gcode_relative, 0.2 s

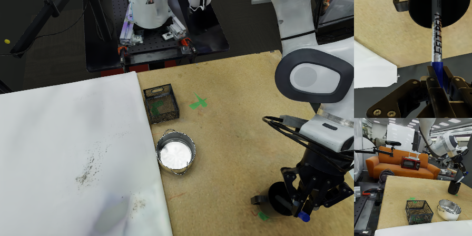R 823 199 191, 60 -31 -74, 45 89 0, 16. Camera 820 -67 701, -46 10 -88, 21 98 0

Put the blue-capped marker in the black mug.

G91 G1 X-1.4 Y0.9 Z-8.8 A0.0 B0.0 C0.0 S0.2
